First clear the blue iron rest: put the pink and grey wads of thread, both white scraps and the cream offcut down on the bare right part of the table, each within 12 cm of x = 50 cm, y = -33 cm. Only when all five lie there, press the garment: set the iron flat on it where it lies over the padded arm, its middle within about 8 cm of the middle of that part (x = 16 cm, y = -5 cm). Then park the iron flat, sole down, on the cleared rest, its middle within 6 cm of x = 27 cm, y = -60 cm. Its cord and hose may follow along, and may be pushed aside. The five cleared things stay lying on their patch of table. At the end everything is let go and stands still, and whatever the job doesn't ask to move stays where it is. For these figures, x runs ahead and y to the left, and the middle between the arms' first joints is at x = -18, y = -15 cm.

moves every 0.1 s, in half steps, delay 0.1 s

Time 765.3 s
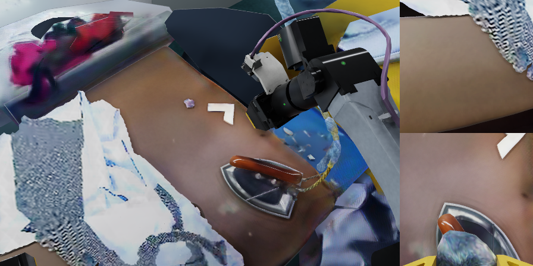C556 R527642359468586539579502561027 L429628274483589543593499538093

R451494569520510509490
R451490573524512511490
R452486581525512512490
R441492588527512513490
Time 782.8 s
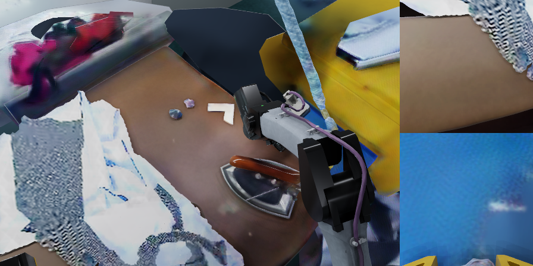C556 R561699390563566542559494419027 L429628274483589543593499538093

R453358533517480498490
R431364536516470493490
R410374536515462490490
R401372540518460492490
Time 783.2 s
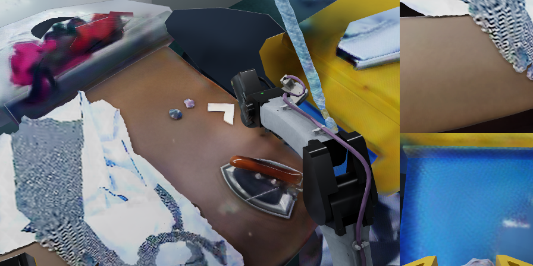C556 R554687393559564549567495426027 L429628274483589543593499538093

R423380534519468495490
R422386536522468501490
R414392534522468506490
R402396531523464508490
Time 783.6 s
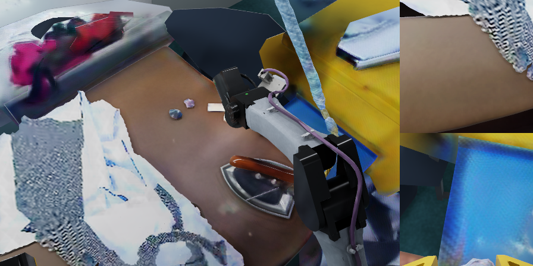C556 R545684394555562556576490436027 L429628274483589543593499538093

R385402529523460513490
R379404526523460516490
R379408523522460517490
R380408524522458517490
